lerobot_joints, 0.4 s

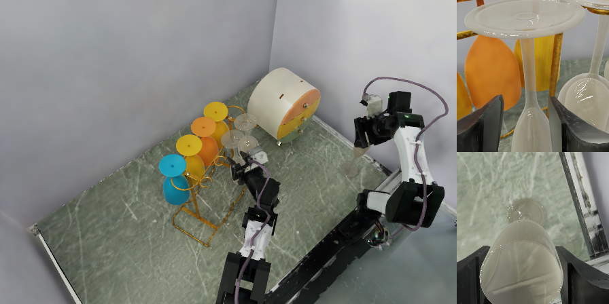R joints -50 56 55 -57 -18 -27, 168 -449 187, 56 -19 -81, -32 -95 -1, 53. L joints -57 98 57 51 -44 5, 362 -27 281, 97 -21 12, -22 -98 5, 38. Camera -65 369 1153, 43 -37 -82, -65 -76 0
{"right_j1.pos": -50.0, "right_j2.pos": 56.4, "right_j3.pos": 55.2, "right_j4.pos": -57.4, "right_j5.pos": -17.9, "right_j6.pos": -26.6, "right_grip.pos": 61, "left_j1.pos": -57.3, "left_j2.pos": 97.8, "left_j3.pos": 56.7, "left_j4.pos": 51.1, "left_j5.pos": -43.8, "left_j6.pos": 4.9, "left_grip.pos": 44}

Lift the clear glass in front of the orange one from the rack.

{"right_j1.pos": -50.0, "right_j2.pos": 56.2, "right_j3.pos": 53.4, "right_j4.pos": -56.0, "right_j5.pos": -17.3, "right_j6.pos": -26.7, "right_grip.pos": 43, "left_j1.pos": -56.1, "left_j2.pos": 99.4, "left_j3.pos": 59.8, "left_j4.pos": 51.8, "left_j5.pos": -41.8, "left_j6.pos": 3.7, "left_grip.pos": 33}
